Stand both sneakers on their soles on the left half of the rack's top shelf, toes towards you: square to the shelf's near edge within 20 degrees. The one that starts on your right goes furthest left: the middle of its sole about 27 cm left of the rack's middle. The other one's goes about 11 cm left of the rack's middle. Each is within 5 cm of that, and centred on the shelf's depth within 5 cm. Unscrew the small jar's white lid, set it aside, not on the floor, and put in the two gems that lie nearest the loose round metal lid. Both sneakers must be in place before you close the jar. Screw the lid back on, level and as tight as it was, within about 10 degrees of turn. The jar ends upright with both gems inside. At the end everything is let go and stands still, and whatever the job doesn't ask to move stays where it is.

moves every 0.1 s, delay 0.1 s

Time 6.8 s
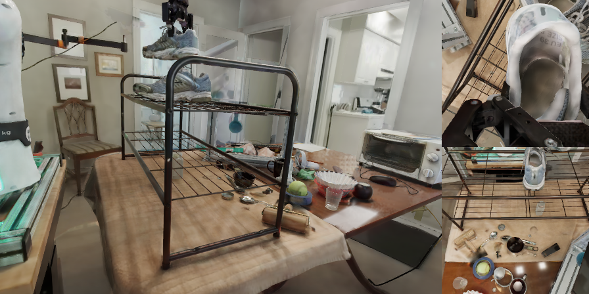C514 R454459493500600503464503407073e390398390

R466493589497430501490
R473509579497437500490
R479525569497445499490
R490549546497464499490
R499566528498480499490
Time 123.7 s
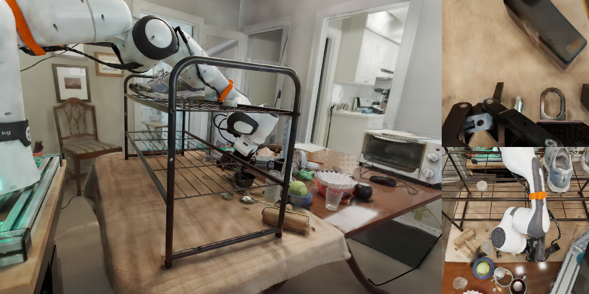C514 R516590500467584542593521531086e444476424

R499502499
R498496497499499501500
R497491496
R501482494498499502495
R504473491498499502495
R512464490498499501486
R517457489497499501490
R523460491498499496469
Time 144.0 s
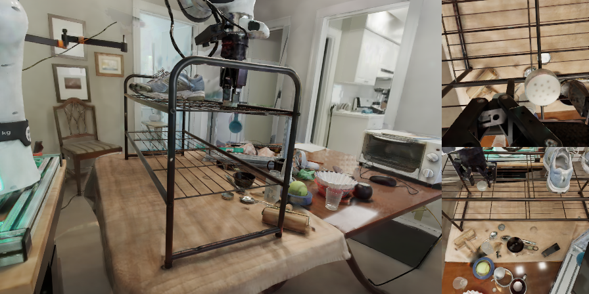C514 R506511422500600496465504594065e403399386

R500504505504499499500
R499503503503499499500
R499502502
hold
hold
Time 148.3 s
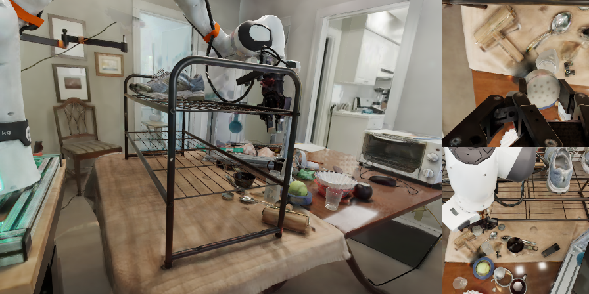C514 R546536436508598482454520587040e433429412

R519550514517502514490
R510542512512501508490
R503538510507500504490
R497535509503499501490
R496533509502499499490
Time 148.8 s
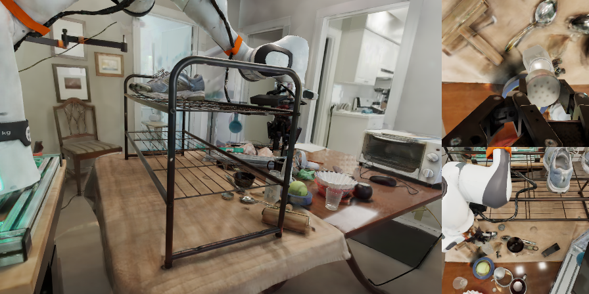C514 R550552437499600498456501590040e444441408

R495530507501499498490
R495527503
R496519502
R497512502
R497508503
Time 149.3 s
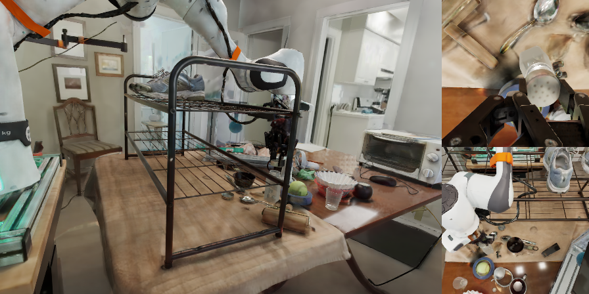C514 R550559438501600500456501590040e445443409

R498506504
R497506504
R498506503
R498505502
R499503501
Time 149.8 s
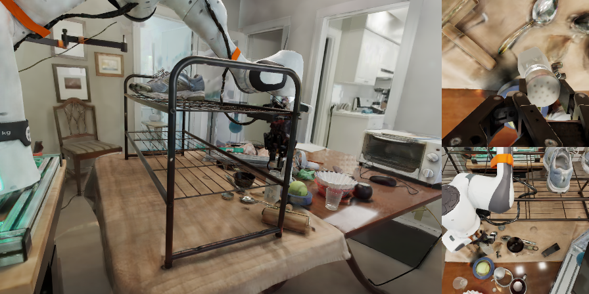C514 R549560438500600500455500589040e445443409

hold
hold
R501499498
R501499498
R501499498
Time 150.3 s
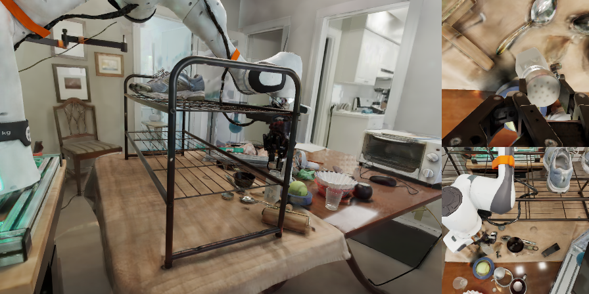C514 R549561439500600500455501589040e445443410

hold
hold
hold
hold
R500503500501500498490
R500506499502500497490
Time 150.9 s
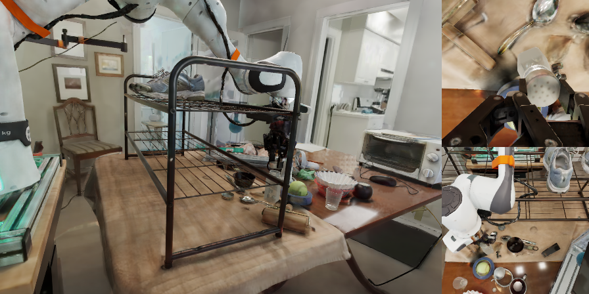C514 R549560438501600499455501589040e445443410

R499508499501500497490
R497508498
R497507500
R498507500
R499508501
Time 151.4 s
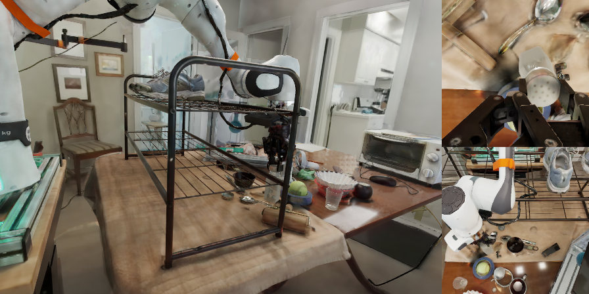C514 R549564438503600500455502589040e445444410

R499509501
R499510501
R499510501
R500510501
R500509501
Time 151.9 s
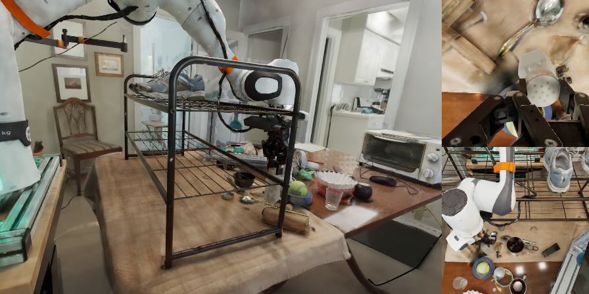C514 R549566438504600500455502589040e445445411

R500507502
R500504502
R500503502
R500501503
R500501503
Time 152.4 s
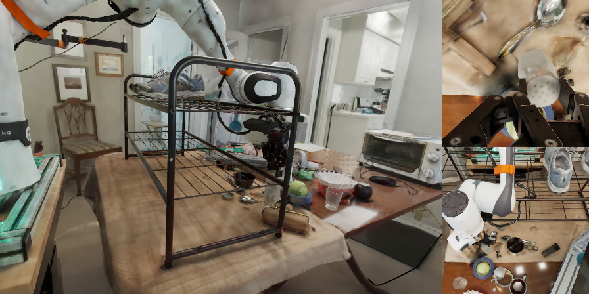C514 R549568438504600500455502589040e445446411

R500501503
R500501502
R500501502
R500501502
R500501502
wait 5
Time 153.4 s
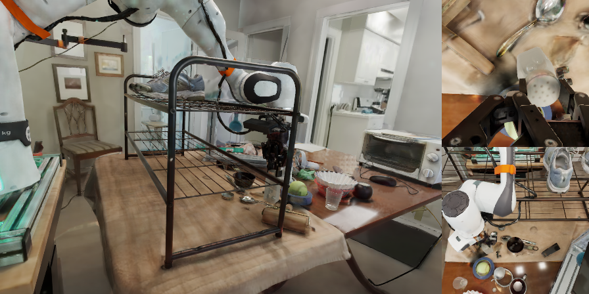C514 R549568438504600500455502589040e445446411

hold
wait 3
Re501500499
R500501500500503500490e501500499
R500501499500507500490e501501500
R500501500500512500490e500501500
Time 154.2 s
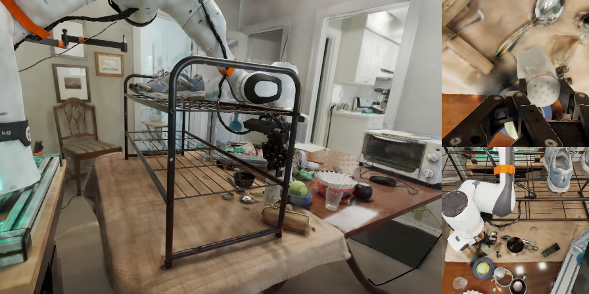C514 R549568438504600501456501590040e446446410

R499501500500518500490e500501501
R499501500500523501490e500501501
R499501500500527501490e500502501
R499501501500531501490e500502502
R499501501500533501490e500503502
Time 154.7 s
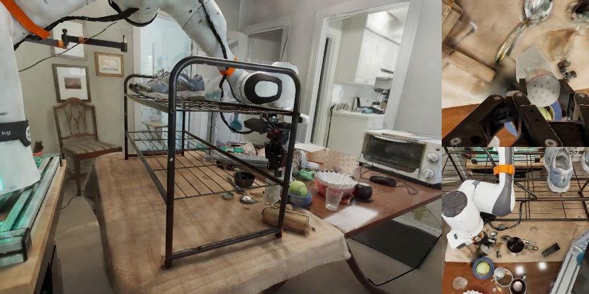C514 R549568438504600501480500598040e446446410

R499501502499536501490e500503502
R499502502499538501490e500504503
R499502502499539501490e500504503
R499502502499539501490e500505503
R499502502498540501490e500505504
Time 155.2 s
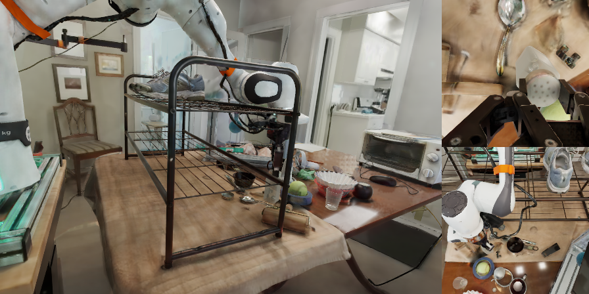C514 R549568438504600500529498596040e446446410

R498502502498540501490e500505504
R498502502498539501490e500506504
R498503501497538502490e500506504
R498503500497536502490e500506504
R498503499497535502490e500506504
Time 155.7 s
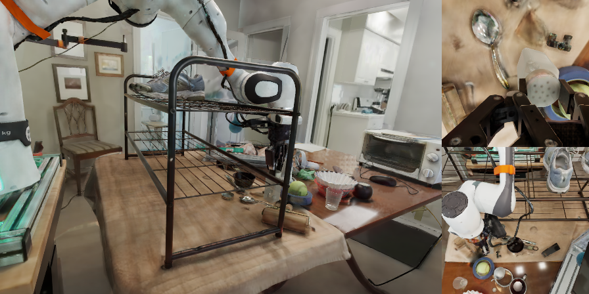C514 R549568439503600500566498575040e446446410

R497503498496532501490e500505504
R497503498496529501490e500505504
R497503498496526502490e500505504
R497503498496522502490e500505504
R497503498496518501490e499505504
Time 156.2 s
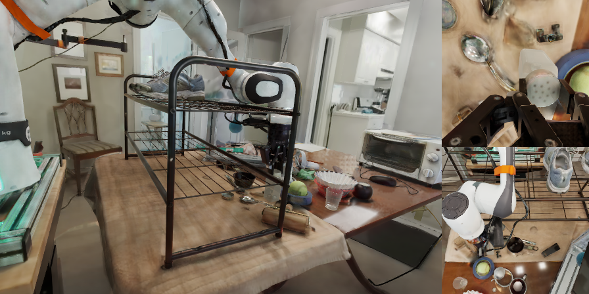C514 R549568440503600500587498549040e446447410

R497503497496513501490e499504504
R497503497496509501490e499504504
R497503497496506501490
R497503497496504501490
R497503497496503501490
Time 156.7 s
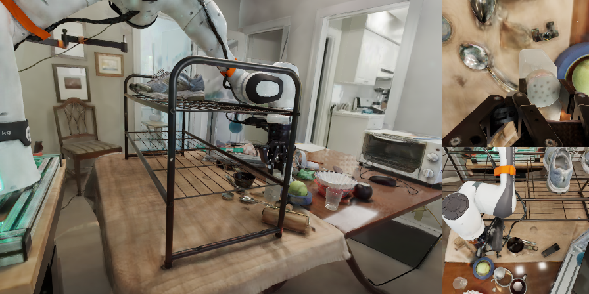C514 R549568440503600500591498542040e446447411

R497503497496503501490
R497503497496502501490
R497503497497502501490
R497503496
R497503496
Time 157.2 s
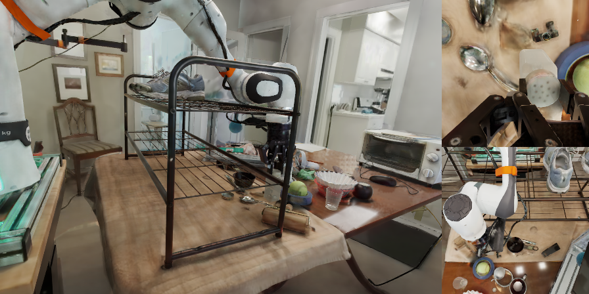C514 R549568440502600498592499539040e446447411

R497503495
R497503495
R497503495e500502501
R497503495498504501490e500502501
R497503496499508501490e500502501
R497503496499513502490e500502501
R498503496499518502490e501503501
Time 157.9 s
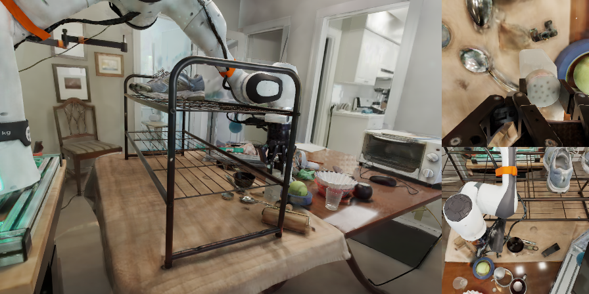C514 R549568440502600498594499533040e446448411

R498503496499522502490e501503500
R498503496499526501490e501503500
R498503496499530501490e501503499
R498503496500532501490e502503499
R498503496500534502490e502503499
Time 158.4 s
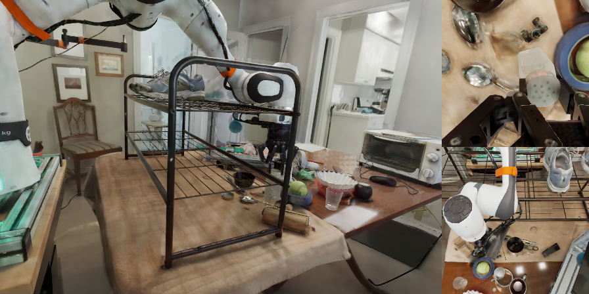C514 R549568440501600497600499496040e446448411

R498503495500535502490e502503498
R499503495500536502490e503504498
R499503495500536502490e503504497
R499503495500535502490e503504497
R499503495500534502490e503503497
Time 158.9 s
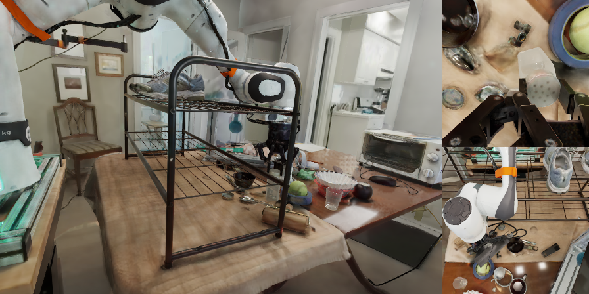C514 R549568440499600497588499452040e447449411

R499503495500532501490e503503497
R499503496500529501490e503503497
R499503496500526501490e503503497
R499503496500522502490e503503497
R499503497501517502490e503503497
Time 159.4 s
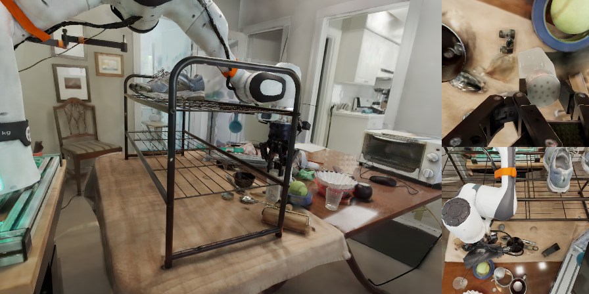C514 R550568440498600497568499427040e447450411

R499503497501512501490e503502497
R500503498501507501490e502502497
R500503498501504501490
R500503498
R500503498
